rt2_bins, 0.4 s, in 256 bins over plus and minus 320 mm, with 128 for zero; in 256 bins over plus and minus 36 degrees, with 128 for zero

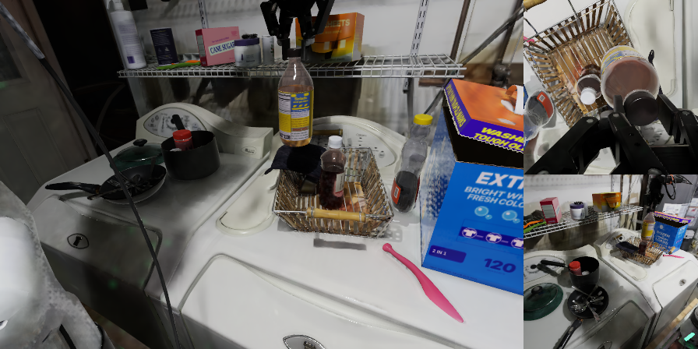R 507 -144 383, -1 1 -100, 11 99 1, 34. Camera -17 -358 452, 74 44 -51, 47 -88 -7

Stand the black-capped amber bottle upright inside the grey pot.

0 148 187 121 128 128 165 254
